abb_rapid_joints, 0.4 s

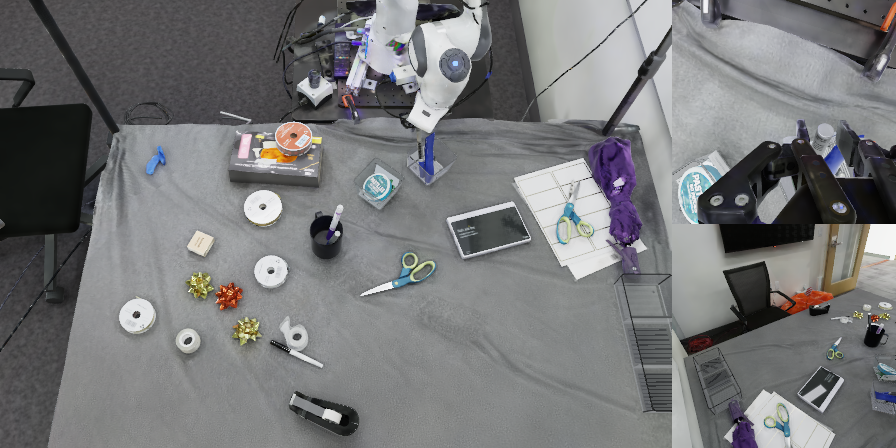R joints 23 -7 -12 -162 -5 141 -1, 290 56 125, -25 -7 -96, -26 97 -1, 32. Camera 1208 -183 1381, -45 1 -90, 0 100 1
MoveAbsJ [23.2,-6.6,-12.5,-161.9,-4.6,140.6,-1.5], vmax, fine, tool0;
g_MoveTo 31.6;

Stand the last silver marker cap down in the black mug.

MoveAbsJ [23.4,-5.3,-12.4,-161.4,-4.1,141.4,-1.7], vmax, fine, tool0;
g_MoveTo 0.0;
